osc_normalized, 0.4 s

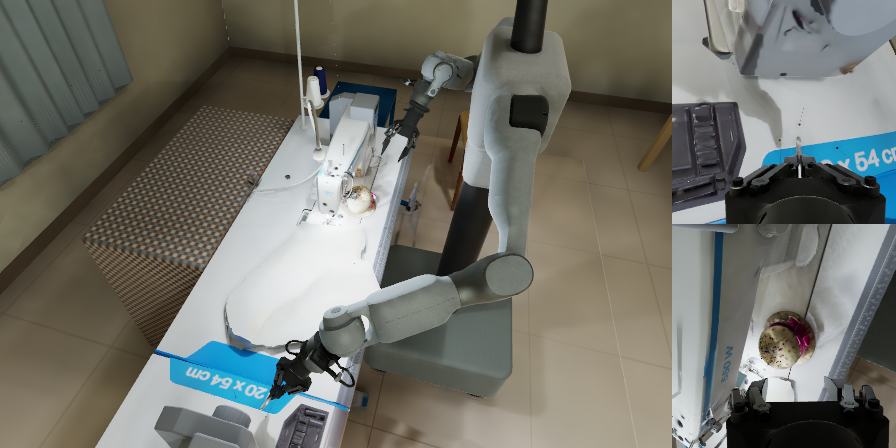R 297 -30 189, 33 41 -85, -86 -23 -45, 66. L 427 776 47, 51 37 -77, 86 -23 46, 5. Camera 171 1116 1068, 18 -66 -73, -96 -27 0

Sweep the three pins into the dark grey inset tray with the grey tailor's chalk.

[0.000, 0.000, 0.000, 0.000, 0.000, 0.000, -0.48, 0.002, 0.004, 0.001, 0.000, 0.000, 0.000, 1.00]
